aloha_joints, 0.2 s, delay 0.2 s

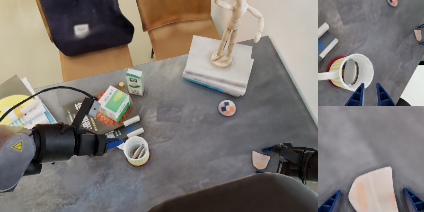R joints -13 -86 77 -86 158 29 113, 206 -377 11, 38 49 -79, 79 -62 0, 77. L joints -32 54 -29 -104 -86 -64 -89, 352 80 198, 6 -71 -70, -56 -61 57, 15. Camera 141 15 902, 37 -10 -92, -26 -97 0
[-0.559, 0.941, -0.508, -1.821, -1.495, -1.122, -1.549, 0.14, -0.220, -1.503, 1.339, -1.493, 2.750, 0.499, 1.966, 0.77]

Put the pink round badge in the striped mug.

[-0.559, 0.941, -0.508, -1.821, -1.495, -1.122, -1.549, 0.16, -0.220, -1.500, 1.335, -1.488, 2.748, 0.500, 1.959, 0.43]
